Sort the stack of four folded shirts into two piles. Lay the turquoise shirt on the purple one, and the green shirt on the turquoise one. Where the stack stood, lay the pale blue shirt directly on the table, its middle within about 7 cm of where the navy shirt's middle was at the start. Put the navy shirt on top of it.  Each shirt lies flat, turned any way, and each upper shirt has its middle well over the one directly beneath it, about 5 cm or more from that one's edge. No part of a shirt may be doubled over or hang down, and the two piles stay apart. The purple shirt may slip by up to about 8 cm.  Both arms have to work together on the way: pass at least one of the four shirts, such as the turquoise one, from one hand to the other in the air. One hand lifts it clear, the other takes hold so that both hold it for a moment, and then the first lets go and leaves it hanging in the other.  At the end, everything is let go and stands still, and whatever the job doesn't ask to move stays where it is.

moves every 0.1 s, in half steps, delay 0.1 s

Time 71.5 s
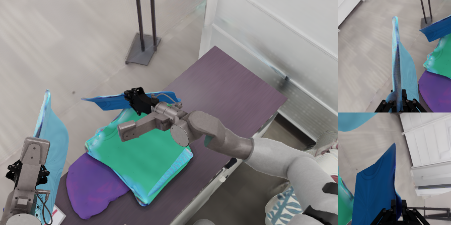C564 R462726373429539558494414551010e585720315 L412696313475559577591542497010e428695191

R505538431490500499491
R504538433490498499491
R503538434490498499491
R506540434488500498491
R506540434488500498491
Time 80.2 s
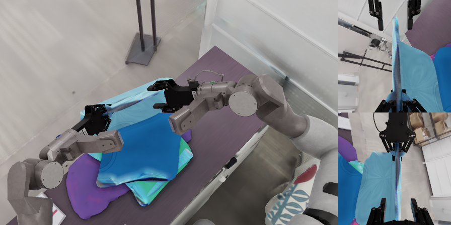C564 R484697356417550523471424558046e606706321 L456705353546541579529577443010e432690220

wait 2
R476512506
R457524511
R454528508
R462520508
R476512504
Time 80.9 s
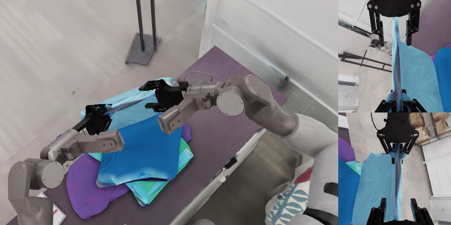C564 R477701359417550524471424558046e601707323 L457705353546541579529577443010e432690220

R480508502
R479510503
R479510503
R483508501
R486506501
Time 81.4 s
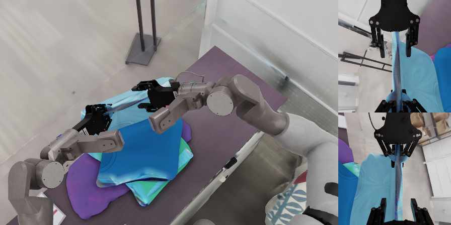C564 R473704360417550524471424558046e597708324 L457705353546541579529577443010e432690220

R486506501
R486508501
R487508500
R492504501
R496502499502500501460
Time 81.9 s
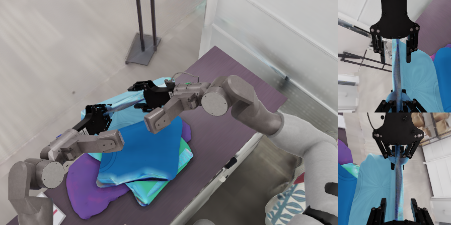C564 R470705361417550524471424558046e595709325 L457705353546541579529577443010e432690220

R497502497502500501460
R498504496500500500468
R498500499499500502487
R498498499499500502491
R498498499500500500491
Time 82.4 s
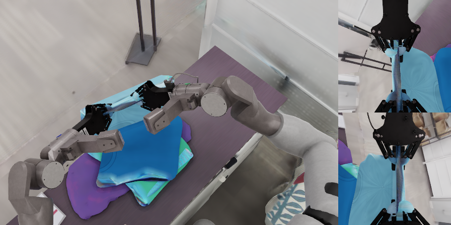C564 R470706360417550524471424558010e595709325 L457705353546541579529577443010e432690219

R498498499500500500491
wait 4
L498500499500502500517
L498500496500502500517
L482488475500498500522
L466478450500494500512
L454476443500492500506
R523506522502502501491 L458482441500488500508
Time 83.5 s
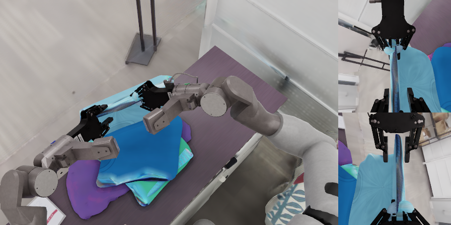C564 R469705360417550524471424558010e595709324 L454702347545541579529577443033e430690213

R545510543504506501491 L458488438500482500508
R557516553506510500491 L460490438500480500505
R555516549506508500491 L460494438500478500507
R558516549506506500491 L460496435502476501507
R557516550504508498491 L462498437500476500505
